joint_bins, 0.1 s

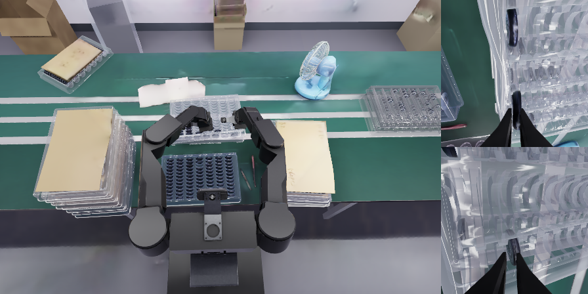R joints -73 8 88 -24 -13 52 12, 656 -142 91, 33 15 -93, 94 5 34, 10. L joints 81 -6 -108 40 -115 42 39, 601 13 141, 18 -22 -96, 98 7 17, 8. Camera -145 -7 1360, 46 -3 -89, -4 -100 1

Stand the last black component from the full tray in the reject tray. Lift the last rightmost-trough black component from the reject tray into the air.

128 128 128 128 128 128 128 12 128 128 128 126 128 130 128 5
